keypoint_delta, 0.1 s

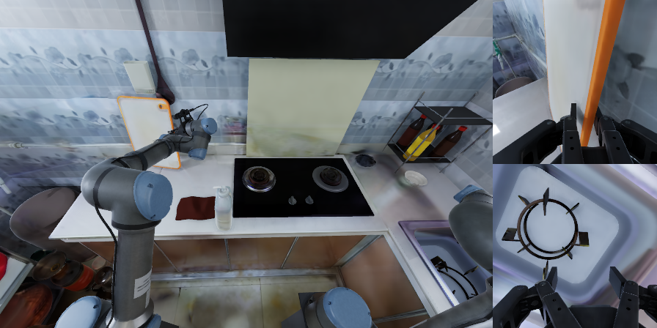R 967 798 299, 0 100 0, -54 0 84, 71. L -395 613 844, -79 43 43, 52 11 85, 22. Camera 1054, 2 71 70, 100 -2 0

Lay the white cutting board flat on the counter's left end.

R500500500502500496498500504 L479491447494491491517502528
